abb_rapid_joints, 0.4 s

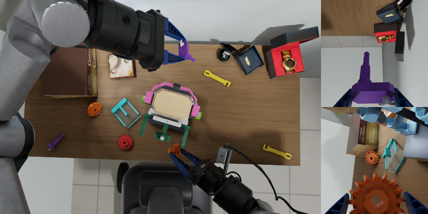R joints -12 -71 82 -136 76 31 78, 191 -25 165, 55 76 -35, 10 -47 -87, 60. L joints -77 45 -43 -74 109 73 -41, 461 -25 348, -1 -71 -71, 100 0 0, 41. Camera 292 5 858, 6 4 -100, 1 -100 -4
T_ROB_R: MoveAbsJ [-12.1,-70.6,81.8,-135.7,76.2,31.1,78.0], vmax, fine, tool0;
T_ROB_R: g_MoveTo 60.0;
T_ROB_L: MoveAbsJ [-77.5,44.6,-43.5,-74.3,108.7,73.5,-41.2], vmax, fine, tool0;
T_ROB_L: g_MoveTo 41.4;

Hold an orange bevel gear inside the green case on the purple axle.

T_ROB_R: MoveAbsJ [-11.5,-66.7,81.9,-131.9,89.4,31.5,82.8], vmax, fine, tool0;
T_ROB_R: g_MoveTo 46.2;
T_ROB_L: g_MoveTo 28.4;
